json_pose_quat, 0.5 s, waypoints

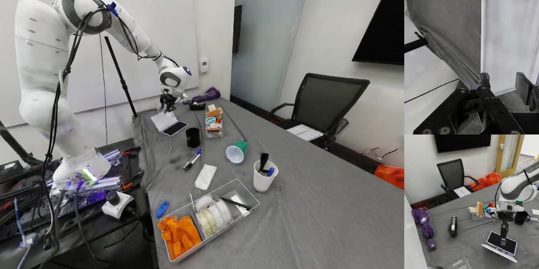R 430 323 141, -46 46 -76, 33 -71 -62, 34. Camera 292 -648 553, 33 75 -57, 90 -44 -6
{"arm": {"position": [0.430, 0.323, 0.141], "rotation": [0.298, -0.907, -0.240, 0.176], "gripper": 0.034}}

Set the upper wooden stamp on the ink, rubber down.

{"arm": {"position": [0.502, 0.284, 0.148], "rotation": [0.277, -0.857, -0.434, 0.033], "gripper": 0.071}}
